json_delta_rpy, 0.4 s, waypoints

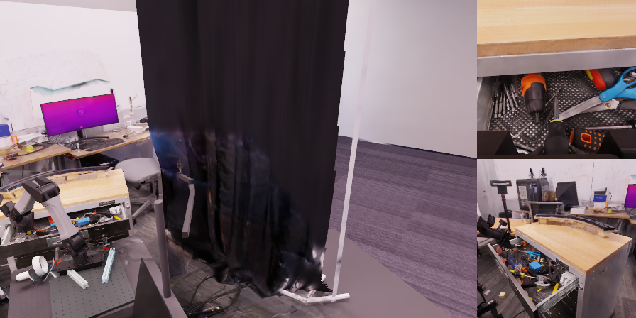R 384 264 -71, 79 -6 -61, -7 -100 1, 28. Camera -1443 -194 904, 86 -37 -35, -40 -92 0

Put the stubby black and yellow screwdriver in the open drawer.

{"arm": {"position": {"x": 11.3, "y": -0.4, "z": -15.2}, "rotation": {"roll": 0.2, "pitch": -2.1, "yaw": -1.6}, "grip": 0.00}}
